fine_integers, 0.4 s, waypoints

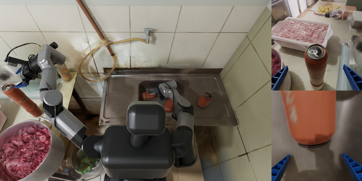R 585 -207 38, 35 9 -93, 91 18 37, 100. L 350 687 548, -27 86 -42, 95 30 1, 101. Camera -190 9 1264, 55 0 -84, 0 -100 0
58541,-20674,3758,18246,22370,4405,10038,35026,68658,54811,-12392,-17016,-7955,10055

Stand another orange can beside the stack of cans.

56329,-12415,3706,17864,24243,5848,10100,35037,68662,54810,-12406,-16987,-7883,10090
